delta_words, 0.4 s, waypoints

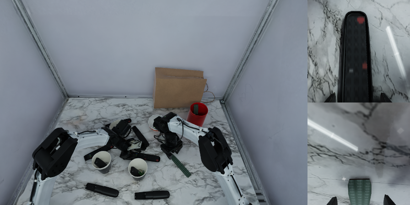R 124 827 390, 18 96 -23, 79 0 61, 49. L -66 839 390, 65 74 -14, -17 -3 -98, 50. Camera 853, 2 73 68, 100 -2 0

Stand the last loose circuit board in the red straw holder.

R right 1 down 19 near 3 tipaway 0 open 1 L left 13 up 46 away 3 tipaway 0 open 1
